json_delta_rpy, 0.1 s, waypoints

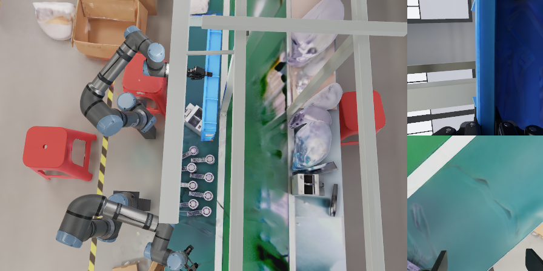R 388 -564 220, 6 -6 -100, -66 -75 0, 87. L 488 343 570, 98 -1 -18, -18 4 -98, 15. Camera 486 -298 2127, -1 21 -98, 100 4 0

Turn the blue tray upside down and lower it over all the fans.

{"right": {"position": {"x": 0.2, "y": -0.6, "z": 0.0}, "rotation": {"roll": 0.2, "pitch": -0.1, "yaw": 0.1}, "grip": 1.00}, "left": {"position": {"x": 0.3, "y": -34.5, "z": -1.0}, "rotation": {"roll": -0.3, "pitch": -0.1, "yaw": 0.8}, "grip": 0.00}}
